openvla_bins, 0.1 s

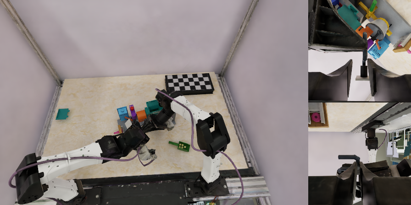R -52 140 874, -64 69 33, 46 69 -56, 7. L -86 118 858, 32 -19 93, -63 69 35, 36. Camera 983, 0 -56 -83

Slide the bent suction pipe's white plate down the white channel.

128 128 128 128 129 128 0 128 128 129 128 128 128 102
